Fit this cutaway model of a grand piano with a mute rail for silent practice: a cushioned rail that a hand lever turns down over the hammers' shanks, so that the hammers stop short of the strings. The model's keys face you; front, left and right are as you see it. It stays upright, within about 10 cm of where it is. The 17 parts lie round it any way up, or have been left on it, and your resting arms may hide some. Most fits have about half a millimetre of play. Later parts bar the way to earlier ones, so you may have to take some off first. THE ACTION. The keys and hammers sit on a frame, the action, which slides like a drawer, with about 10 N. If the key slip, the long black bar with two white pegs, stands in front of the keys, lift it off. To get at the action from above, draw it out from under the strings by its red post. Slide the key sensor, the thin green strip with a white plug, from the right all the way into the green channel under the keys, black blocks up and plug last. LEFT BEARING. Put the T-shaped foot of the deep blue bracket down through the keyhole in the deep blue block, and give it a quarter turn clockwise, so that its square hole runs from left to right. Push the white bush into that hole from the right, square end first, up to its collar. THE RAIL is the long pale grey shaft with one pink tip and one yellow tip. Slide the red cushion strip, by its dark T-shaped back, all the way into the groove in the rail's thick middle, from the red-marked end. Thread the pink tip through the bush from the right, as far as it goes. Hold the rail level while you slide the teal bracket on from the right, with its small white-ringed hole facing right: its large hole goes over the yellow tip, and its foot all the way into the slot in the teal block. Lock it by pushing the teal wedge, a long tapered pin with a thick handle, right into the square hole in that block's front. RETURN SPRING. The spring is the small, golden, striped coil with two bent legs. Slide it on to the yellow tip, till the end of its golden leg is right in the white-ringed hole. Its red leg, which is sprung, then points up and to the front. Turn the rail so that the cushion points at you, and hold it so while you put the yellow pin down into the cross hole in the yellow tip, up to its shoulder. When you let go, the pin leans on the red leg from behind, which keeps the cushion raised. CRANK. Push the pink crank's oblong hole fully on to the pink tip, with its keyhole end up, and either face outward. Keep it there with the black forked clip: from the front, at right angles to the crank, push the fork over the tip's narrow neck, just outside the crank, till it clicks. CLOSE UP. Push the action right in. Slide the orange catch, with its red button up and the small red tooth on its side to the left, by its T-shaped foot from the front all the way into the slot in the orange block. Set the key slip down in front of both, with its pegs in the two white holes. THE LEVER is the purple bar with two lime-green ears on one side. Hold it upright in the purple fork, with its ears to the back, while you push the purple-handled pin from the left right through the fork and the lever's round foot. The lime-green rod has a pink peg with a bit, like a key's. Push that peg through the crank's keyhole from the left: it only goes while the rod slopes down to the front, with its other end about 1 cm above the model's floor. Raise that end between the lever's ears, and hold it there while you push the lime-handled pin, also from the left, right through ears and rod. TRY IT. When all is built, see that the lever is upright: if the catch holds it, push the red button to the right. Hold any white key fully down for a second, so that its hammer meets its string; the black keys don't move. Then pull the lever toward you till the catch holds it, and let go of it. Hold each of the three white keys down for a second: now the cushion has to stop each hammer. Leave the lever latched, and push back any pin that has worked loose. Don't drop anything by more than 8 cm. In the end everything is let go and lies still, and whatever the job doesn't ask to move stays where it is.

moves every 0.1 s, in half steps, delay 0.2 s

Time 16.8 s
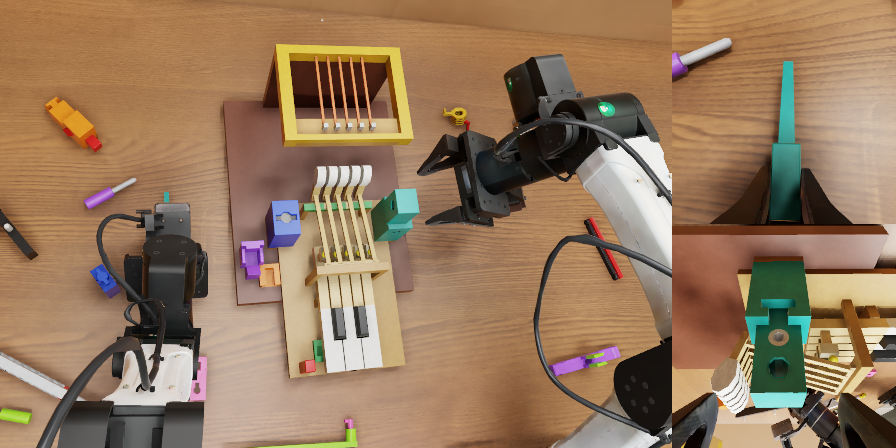C569 R573676313450587495510500400068 L490714304492571569600502509015

hold
hold
hold
hold
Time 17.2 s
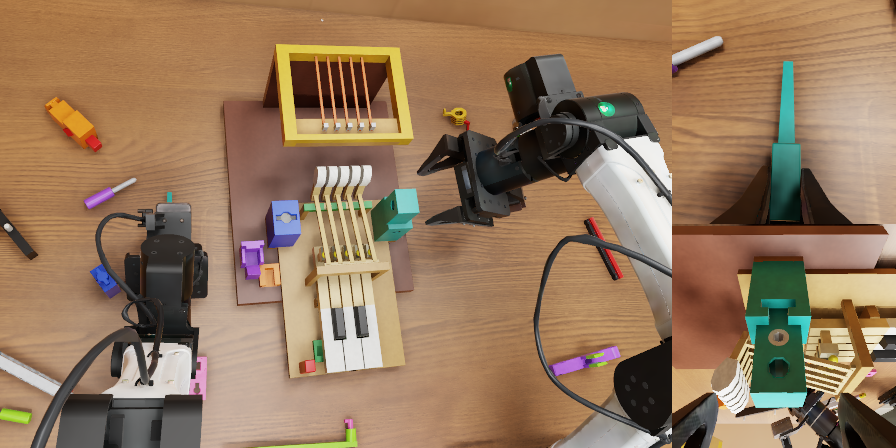C569 R573676313450587495510500400068 L491715304495571570600501507015

hold
R494512499
R488522499
R485532494
R485542486
R488546483492502497500
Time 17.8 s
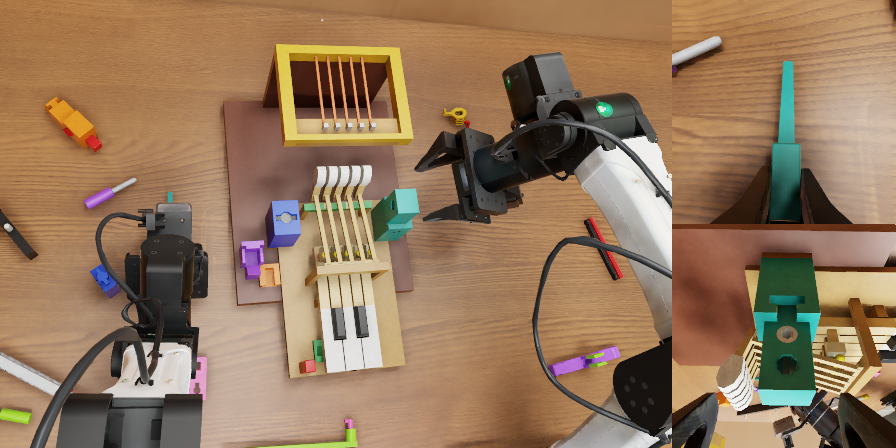C569 R571676314450586497510503401068 L491715304495571570600501507015

R488548483492502497500
R490548481492502497500
R490546481492502497500
R496536481492502497500
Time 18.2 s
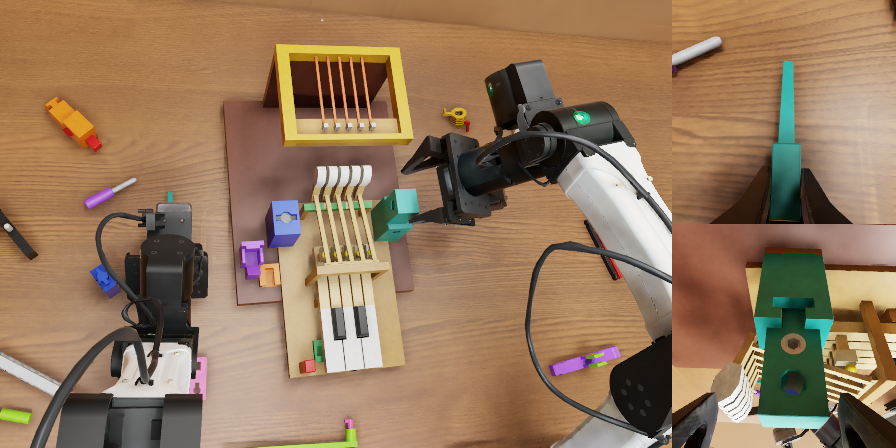C569 R568681314449586498511504401068 L491715304495571570600501507015

R500528482490502497500
R504522484492502497500
R505520486492502497500
R503520486492502497500
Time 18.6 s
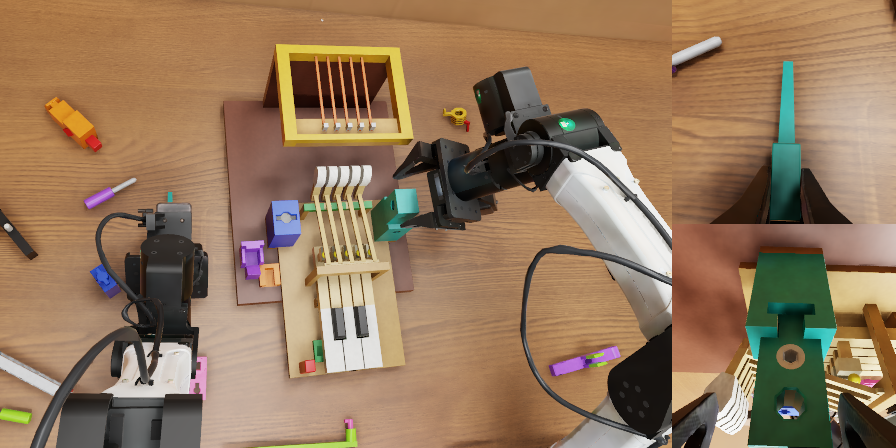C569 R567684313449586498511504401068 L491715304495571570600501507015

R503520486492502497500
R503518488494502497500
R503512492
R502506496
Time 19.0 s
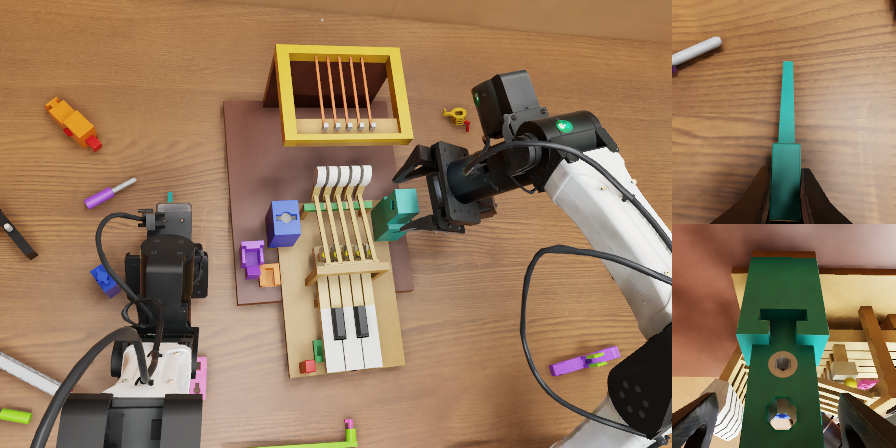C569 R567685312450586496510502401068 L491715304495571570600501507015

hold
R502500500500500498460
R502500500500500498460
R502500500500500498460
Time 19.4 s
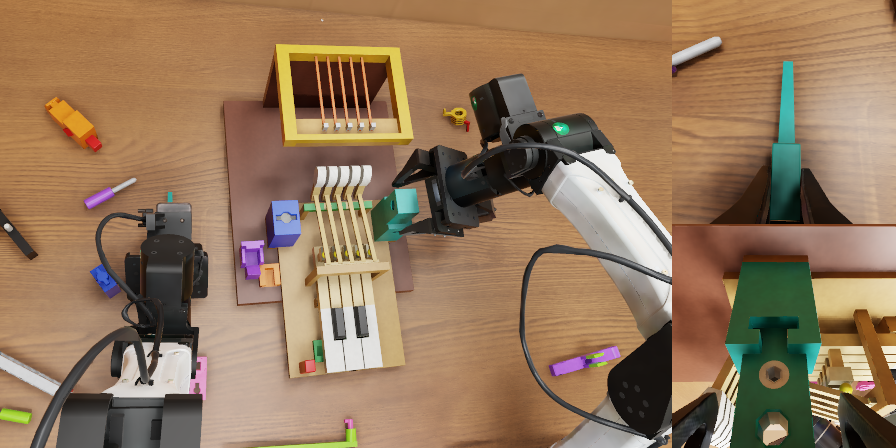C569 R567686312450586495510500400057 L491715304495571570600501507015

R502500500500500498465
R500500500500500500466
R500500500500500500466
hold
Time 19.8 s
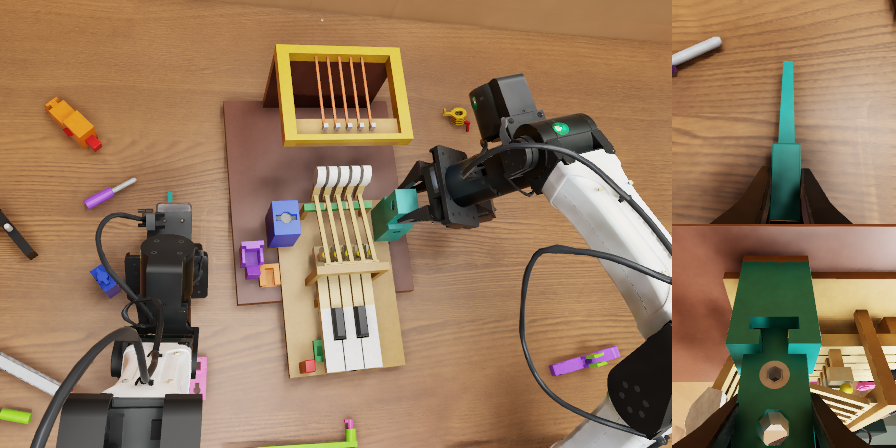C569 R567686312450586495510500400035 L491715304495571570600501507015

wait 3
R512494503
R522490504504500500490
R531486507
R540486506
R546486507
R542486506506498501490
R534486506506498501490
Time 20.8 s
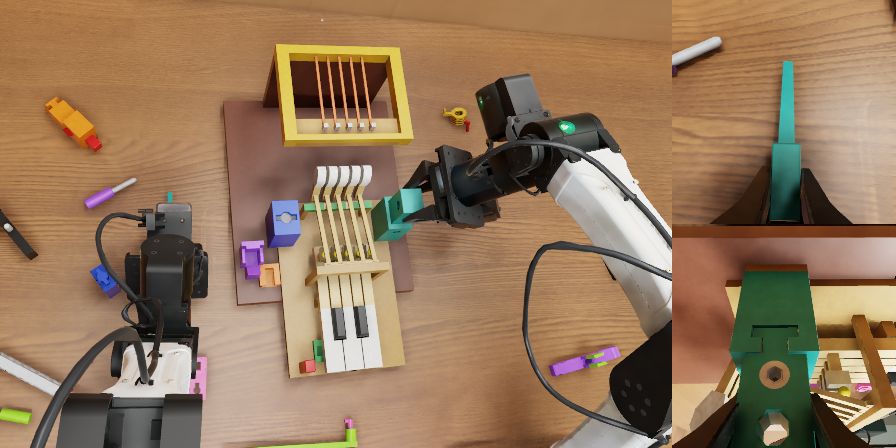C569 R571686312450586495509500400035 L491715304495571570600501507015

R530490505506498501490
R528494505
R528496503502498500490
R528500503
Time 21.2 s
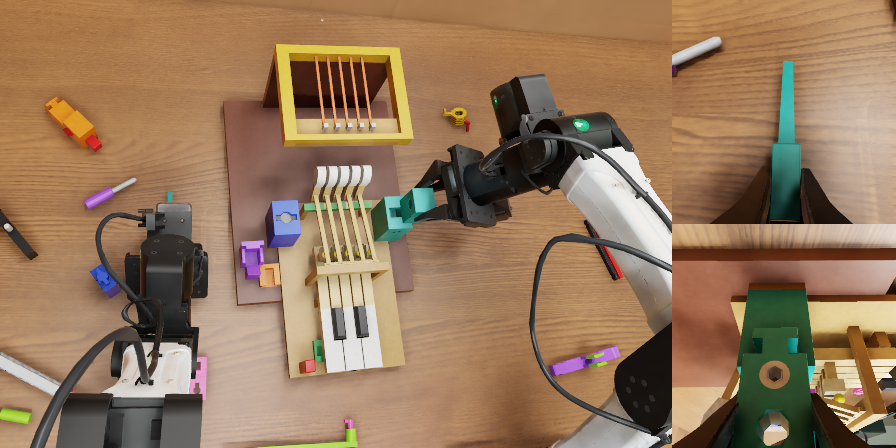C569 R574686312450586495510500400035 L491715304495571570600501507015

R528502505
R522502504
R516502502
R514502501
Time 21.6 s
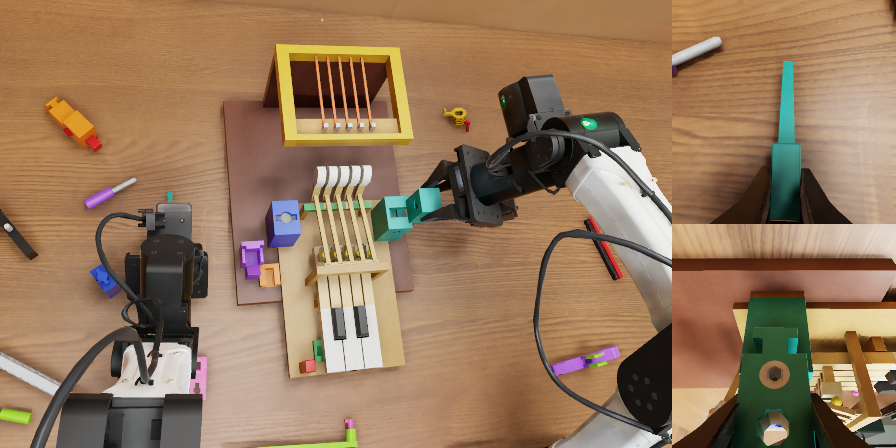C569 R576686313450586495510500400035 L491715304495571570600501507015

R514502501
R514502501
R514502501
R512502501
R508502499
